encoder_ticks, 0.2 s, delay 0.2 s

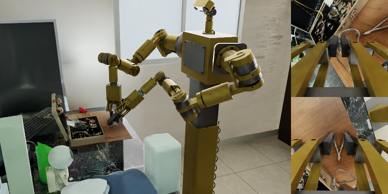R joints -37 90 75 -64 12 116 151, 470 -152 17, 1 0 -100, -86 51 0, 24. L joints 29 111 -3 -62 -11 91 -40, 520 -35 68, 75 -8 -66, -58 -57 -59, 9. Camera 843 1413 749, -32 -88 -34, -94 34 0
1631,3074,2897,1317,2186,3371,3768,24,2376,3313,2018,1347,1918,3088,1589,9

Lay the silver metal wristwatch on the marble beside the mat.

1629,3079,2901,1320,2182,3369,3766,41,2366,3305,2039,1345,1900,3082,1576,2
